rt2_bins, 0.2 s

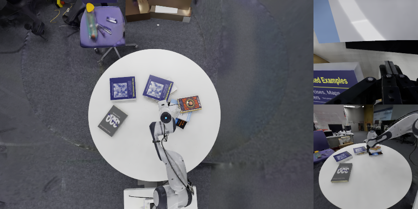R 838 -66 38, 28 -3 -96, -80 55 -26, 0. Camera 745 2 1168, 10 -1 -99, -4 -100 0

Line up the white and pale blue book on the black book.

0 128 128 123 128 128 128 255
